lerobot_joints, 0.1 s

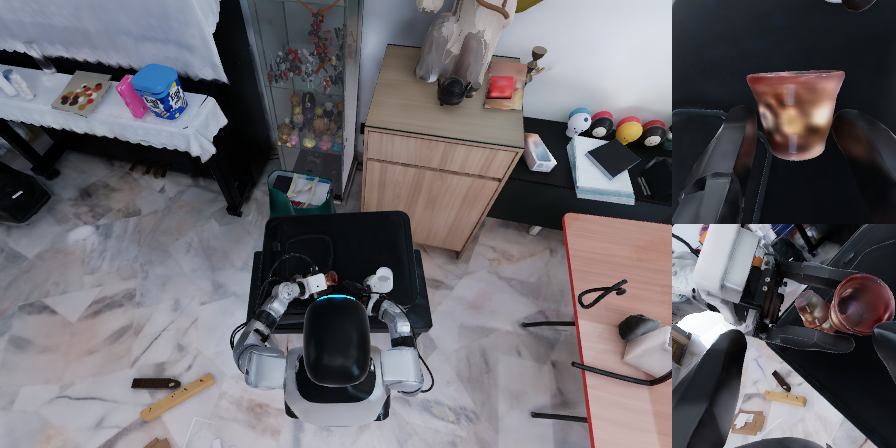R joints -4 -11 3 -1 26 28 50, 264 -20 815, 47 87 -15, 70 -48 -53, 69. L joints -26 31 -32 16 3 2 -35, 322 27 770, 45 -69 -57, -89 -29 -35, 40. Camera -134 -16 1846, 53 1 -85, -1 -100 -2
{"right_j1.pos": -4.4, "right_j2.pos": -11.0, "right_j3.pos": 3.3, "right_j4.pos": -0.8, "right_j5.pos": 26.4, "right_j6.pos": 28.2, "right_j7.pos": 50.4, "right_grip.pos": 100, "left_j1.pos": -26.5, "left_j2.pos": 30.6, "left_j3.pos": -32.3, "left_j4.pos": 16.1, "left_j5.pos": 3.5, "left_j6.pos": 1.5, "left_j7.pos": -34.9, "left_grip.pos": 58}

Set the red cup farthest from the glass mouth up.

{"right_j1.pos": -5.4, "right_j2.pos": -9.8, "right_j3.pos": 3.6, "right_j4.pos": 1.0, "right_j5.pos": 25.7, "right_j6.pos": 26.9, "right_j7.pos": 49.9, "right_grip.pos": 100, "left_j1.pos": -24.0, "left_j2.pos": 32.2, "left_j3.pos": -30.0, "left_j4.pos": 16.2, "left_j5.pos": 1.4, "left_j6.pos": -4.3, "left_j7.pos": -34.5, "left_grip.pos": 40}
